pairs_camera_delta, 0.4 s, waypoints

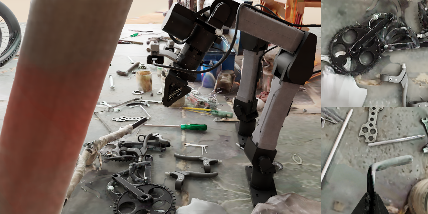R 61 -150 1405, -56 79 27, -17 -42 89, 5. L 22 -30 851, -46 80 37, 10 -37 92, 94. Camera 612, 0 -92 -38

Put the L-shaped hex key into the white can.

R: position x=-11 y=-75 z=+53 rotation rx=-0.1 ry=+10.4 rz=+17.7 grip=-5 | L: position x=+0 y=+0 z=+0
